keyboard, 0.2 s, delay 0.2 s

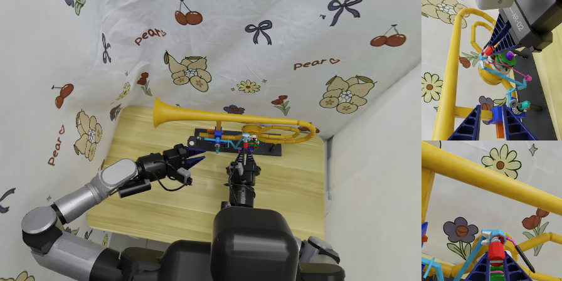R 148 1042 444, 9 -3 100, 92 -37 -9, 14. L -13 989 392, 89 31 34, -7 82 -56, 24. Camera 1292, 1 91 41, 100 -1 0

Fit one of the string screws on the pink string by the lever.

R> d1 f1 i2 q1 j22 x14
